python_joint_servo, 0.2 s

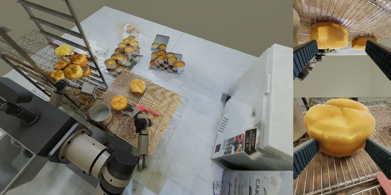R joints 118 -90 67 89 57 -71 132, 396 -134 49, 22 85 -47, 97 -25 0, 74. L joints 63 105 96 98 145 88 -135, 395 59 95, 37 -78 -51, 90 43 1, 75. Camera 47 -521 1036, 45 24 -86, 48 -88 1
right.servo_j([2.056, -1.563, 1.173, 1.555, 1.002, -1.246, 2.307])
right.gripper.move(0.074)
left.servo_j([1.091, 1.838, 1.667, 1.711, 2.530, 1.534, -2.359])
left.gripper.move(0.075)

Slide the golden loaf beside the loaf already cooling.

right.servo_j([2.006, -1.583, 1.162, 1.604, 0.937, -1.213, 2.354])
right.gripper.move(0.076)
left.servo_j([1.250, 1.814, 1.707, 1.829, 2.614, 1.382, -2.444])
